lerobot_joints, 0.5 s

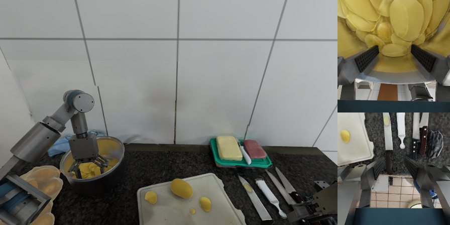R joints 158 -50 -100 -125 95 149 67, 289 -388 140, 26 0 -97, 0 -100 1, 52. L joints -142 -85 124 -79 -44 127 -52, 474 305 63, -19 -3 -98, 16 -99 0, 80. Torso joints 62. Base. Camera 43 4 641, 87 -2 -50, -2 -100 0
{"right_j1.pos": 158.2, "right_j2.pos": -50.0, "right_j3.pos": -100.1, "right_j4.pos": -125.4, "right_j5.pos": 94.6, "right_j6.pos": 148.7, "right_j7.pos": 67.0, "right_grip.pos": 56, "left_j1.pos": -142.4, "left_j2.pos": -85.0, "left_j3.pos": 124.0, "left_j4.pos": -79.0, "left_j5.pos": -44.1, "left_j6.pos": 127.1, "left_j7.pos": -52.1, "left_grip.pos": 86, "t1.pos": 62.3, "forward.pos": 0.0, "left.pos": 0.0, "turn_left.pos": 0.0}

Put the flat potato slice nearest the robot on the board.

{"right_j1.pos": 158.2, "right_j2.pos": -50.0, "right_j3.pos": -100.1, "right_j4.pos": -125.4, "right_j5.pos": 94.6, "right_j6.pos": 148.7, "right_j7.pos": 67.0, "right_grip.pos": 58, "left_j1.pos": -141.8, "left_j2.pos": -84.9, "left_j3.pos": 124.1, "left_j4.pos": -79.1, "left_j5.pos": -43.9, "left_j6.pos": 126.6, "left_j7.pos": -52.1, "left_grip.pos": 86, "t1.pos": 62.3, "forward.pos": -0.1, "left.pos": -0.1, "turn_left.pos": 0.0}
